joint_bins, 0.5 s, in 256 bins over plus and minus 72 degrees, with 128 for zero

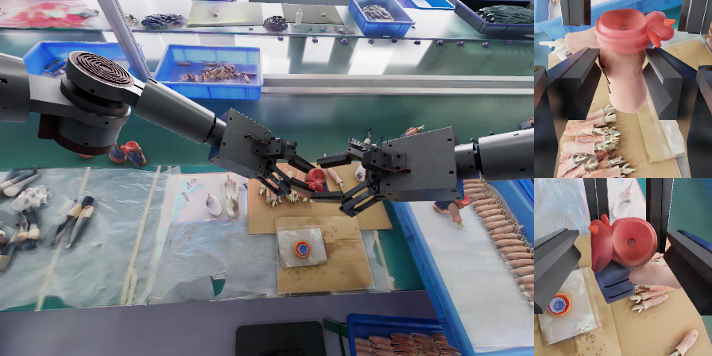R joints 44 102 -56 -90 36 1 107, 413 -10 220, 34 61 -72, 94 -28 20, 58. L joints -23 59 53 -86 -23 -34 -57, 428 6 199, -5 -80 -60, -96 20 -19, 31. Camera 205 115 563, 53 -6 -85, -5 -100 4

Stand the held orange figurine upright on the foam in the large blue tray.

128 126 128 128 128 127 127 0 128 128 128 128 128 128 128 0
